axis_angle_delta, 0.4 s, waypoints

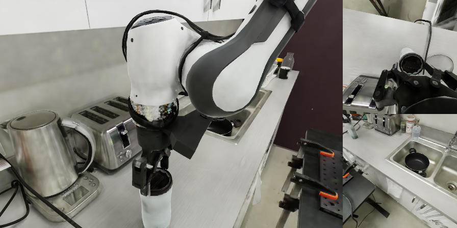R 494 350 172, 0 0 -100, -15 99 0, 88. Camera 284 617 526, 48 -75 -46, -84 -54 2

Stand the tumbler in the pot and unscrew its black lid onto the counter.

position: 0.1 0.1 0.0; rotation: 0.23 0.19 0.96 1.0
